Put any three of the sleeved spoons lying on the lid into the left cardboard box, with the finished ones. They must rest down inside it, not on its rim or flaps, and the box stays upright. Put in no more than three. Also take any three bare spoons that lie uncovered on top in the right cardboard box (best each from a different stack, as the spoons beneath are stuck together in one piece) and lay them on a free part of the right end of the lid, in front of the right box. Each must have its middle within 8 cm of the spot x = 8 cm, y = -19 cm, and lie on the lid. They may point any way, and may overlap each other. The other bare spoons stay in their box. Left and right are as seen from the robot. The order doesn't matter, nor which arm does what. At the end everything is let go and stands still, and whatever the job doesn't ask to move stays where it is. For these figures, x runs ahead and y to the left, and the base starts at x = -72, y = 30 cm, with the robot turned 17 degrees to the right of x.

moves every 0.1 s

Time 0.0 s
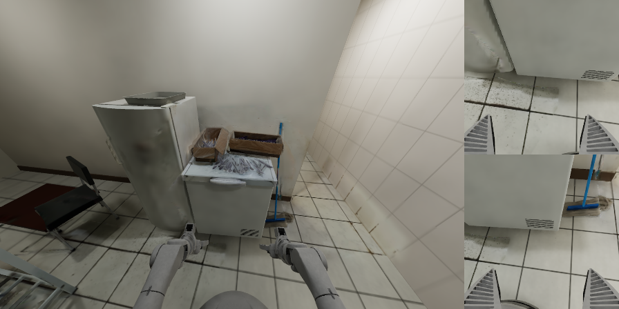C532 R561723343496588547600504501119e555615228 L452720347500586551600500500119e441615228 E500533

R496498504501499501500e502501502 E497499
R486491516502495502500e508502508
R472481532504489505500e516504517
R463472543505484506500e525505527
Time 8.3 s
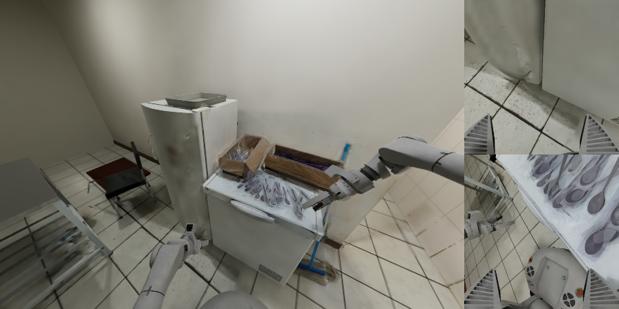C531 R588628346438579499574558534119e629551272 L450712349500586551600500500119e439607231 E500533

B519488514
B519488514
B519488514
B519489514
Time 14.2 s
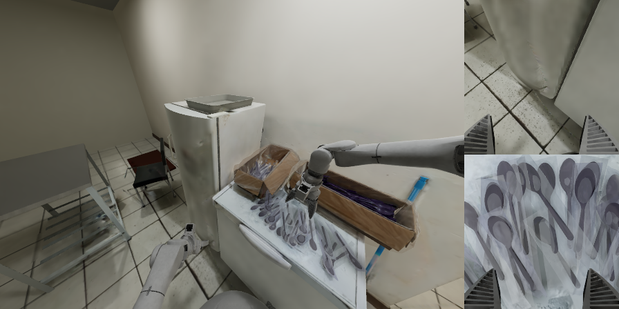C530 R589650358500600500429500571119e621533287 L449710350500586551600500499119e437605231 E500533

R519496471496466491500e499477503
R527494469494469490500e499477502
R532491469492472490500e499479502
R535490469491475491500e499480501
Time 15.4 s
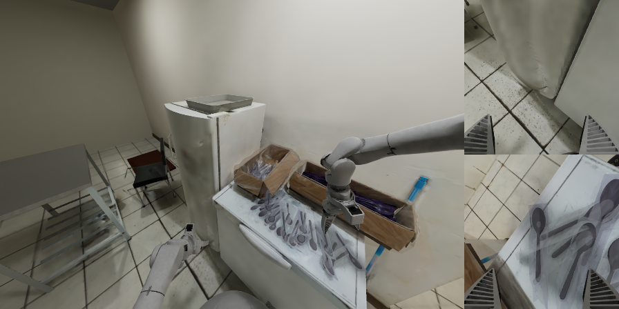C530 R620643329533593484406533502119e622517287 L449710350500586551600500499119e437605231 E500533

R503498499
R503498499
R502499500
hold
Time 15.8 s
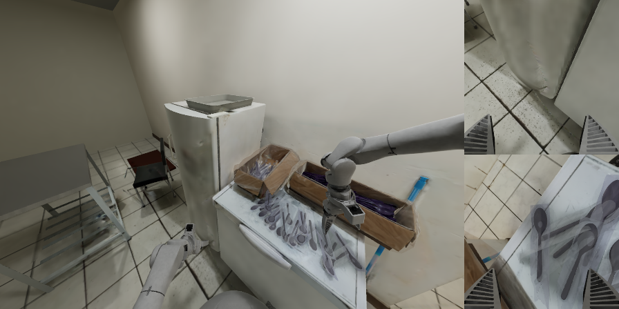C530 R621643329533593484406534502119e622517286 L449710350500586551600500499119e437605231 E500533

hold
R503503498501500503495
R505506496502499506495
R504508493503500508494
R503508492503501509494
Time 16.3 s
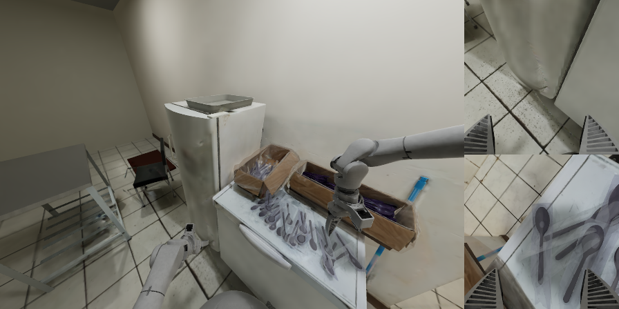C530 R623646327526596488404527501111e626519280 L449710350500586551600500499119e437605231 E500533

R504508492503501510494e513517470
R505509492503500510494e512518470
R504510491503501510494
R504508493503501510494
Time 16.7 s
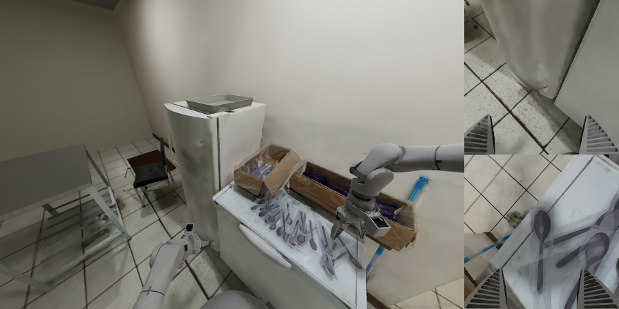C530 R626649324514599492401514501101e630525269 L449710350500586551600500499119e437605231 E500533

R504508494504500510494
R504508494504501509494
R501509496503501507494e502504486
R501510498502501506494e501500494
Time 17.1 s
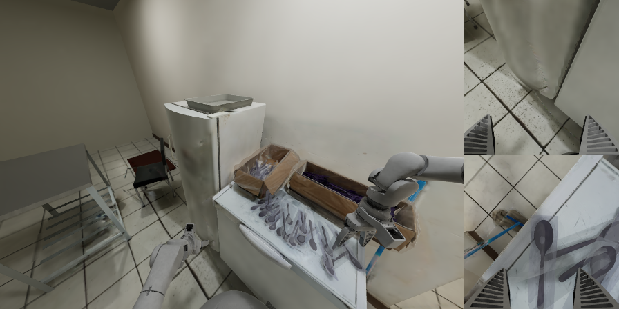C530 R628654320503600495400503501091e631529261 L449710350500586551600500499119e437605231 E500533

R501508508503500503494
R500511505502501501494
R499512502501501500494
R499510502500500500494
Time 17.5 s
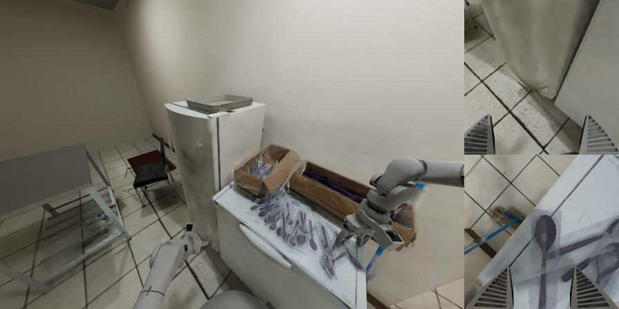C530 R629658321502600496400502501081e631529261 L449710350500586551600500499119e437605231 E500533

R498508503500500501494
R498507503501500501494
R499506502501500500494
R499506502501500500494
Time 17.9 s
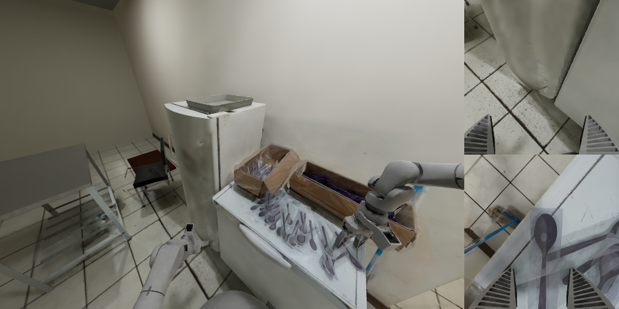C530 R629661321502600497400502501072e631529263 L449710350500586551600500499119e437605231 E500533

R498504502500500500494
R498501502500501501494
R499501502501501501494
R500501502501500500494
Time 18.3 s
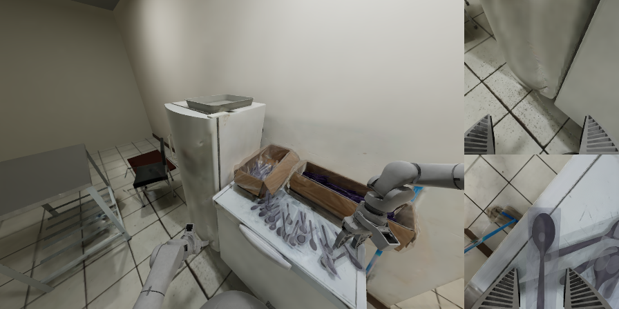C530 R628661321501600496400501502063e631529263 L449710350500586551600500499119e437605231 E500533

R500500502501500500494
R501500502500500500494
R502500501500500499494
R501501501500500500494
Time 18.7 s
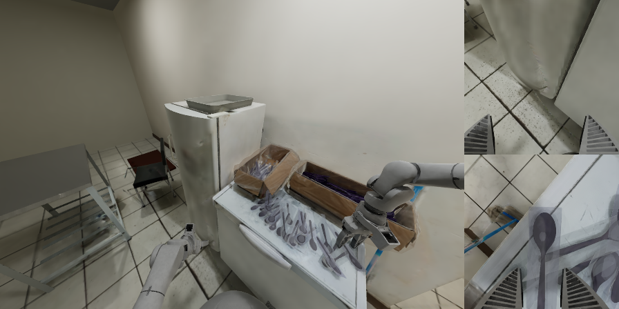C530 R628661322501600496400501501053e631529263 L449710350500586551600500499119e437605231 E500533

R500501501501500500494
R501500501501500500494
R501500501500500499494
R501500500500500499494
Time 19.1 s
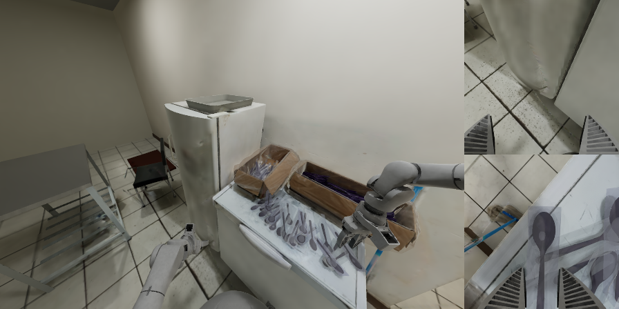C532 R629662322502600497400502500044e633530263 L449711348500586551600500501119e439606229 E500533

R501501500500500500494
R500501500500501500494
R501500500500501500494
R502500500500500500494
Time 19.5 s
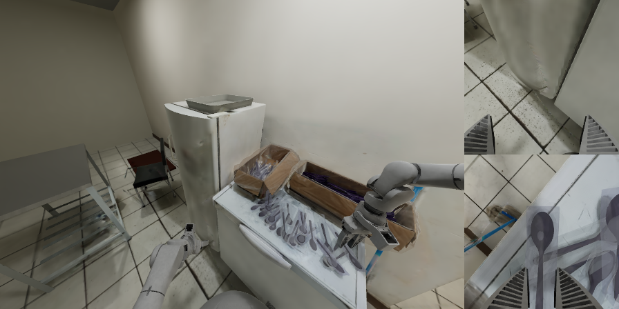C532 R629662322501600497400501500035e633530263 L449711348500586551600500501119e439606229 E500533

R502500500500500500494
R501500500500500499494
R500500500500500500494
R499500500500500500494
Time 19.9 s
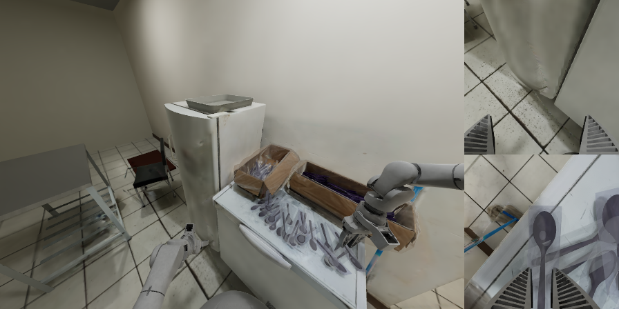C532 R630662322502600497400502500025e633530263 L449711348500586551600500501119e439606229 E500533

R499500500500500500494
R499500500500500500494
R499500500500500500494
R499500500500500500494
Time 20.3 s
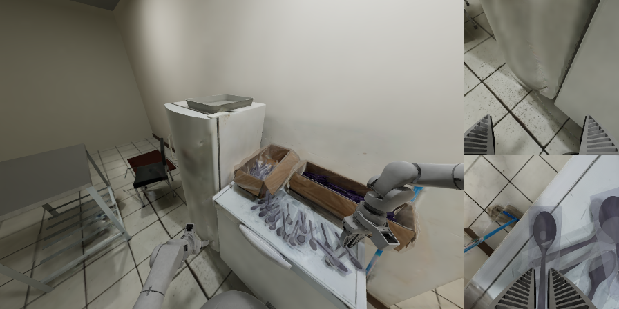C532 R630662322502600497400502500016e633530263 L449711348500586551600500501119e439606229 E500533

R499500500500500500494
R500500500500500500495
R500500500500500500495
R500500500500500500495
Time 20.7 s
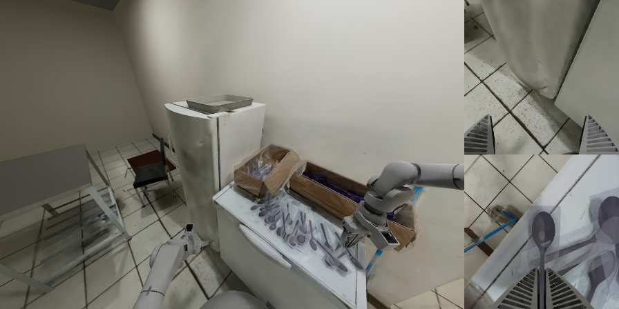C532 R630662322502600497400502500007e633530263 L449711348500586551600500501119e439606229 E500533

R500500500500500500495
R500500500500500500495
R500500500500500500495
R500496500500500500507
R500492500
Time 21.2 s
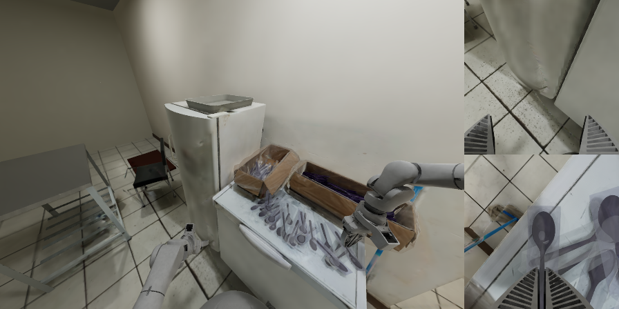C532 R630661322502600497400502500007e633530263 L449711348500586551600500501119e439606229 E500533

R499487499
R499485499
R499490500
R498490499
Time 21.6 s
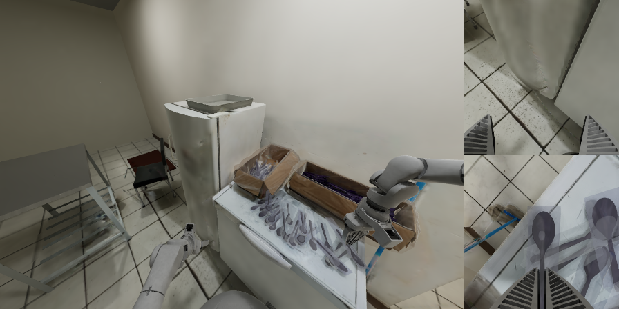C532 R630657322502600497400502500007e633530261 L449711348500586551600500501119e439606229 E500533

R497487498499501499500
R497490499e500494502
R497491499498501497500
R494486505498501494500
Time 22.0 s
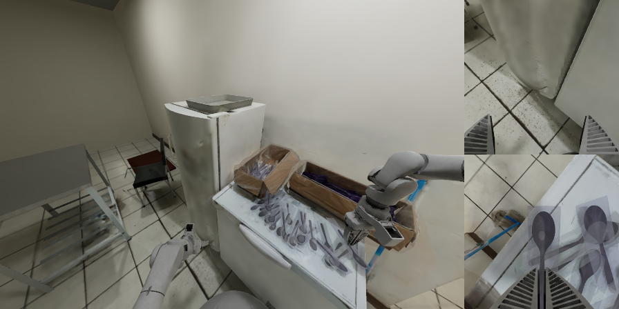C532 R628653321505600494400505503007e633527262 L449711348500586551600500501119e439606229 E500533

R496490505498500496500
R495492503498501495500
R493491500497503493500
R495494501497501495500
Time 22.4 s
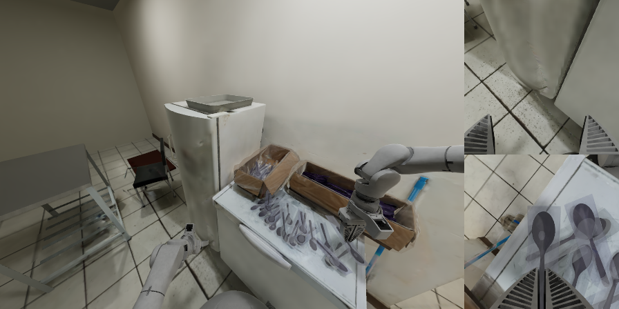C532 R625649322512599490401513505007e632523268 L449711348500586551600500501119e439606229 E500533

R496494500497501494500
R493491501496503492500e495497517
R495494502498501495500e497502510
R495497497497501495500
